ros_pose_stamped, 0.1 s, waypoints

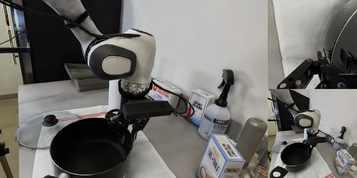R 581 -182 85, -2 0 -100, -98 20 2, 33. Camera 337 -531 448, 54 75 -39, 83 -55 9
pose: {position: {x: 0.5813, y: -0.1824, z: 0.0851}, orientation: {x: 0.633, y: -0.774, z: -0.008, w: 0.008}}
gripper: {position: 0.0332}

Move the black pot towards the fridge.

pose: {position: {x: 0.5884, y: -0.1833, z: 0.0806}, orientation: {x: 0.633, y: -0.774, z: 0.002, w: 0.003}}
gripper: {position: 0.0000}
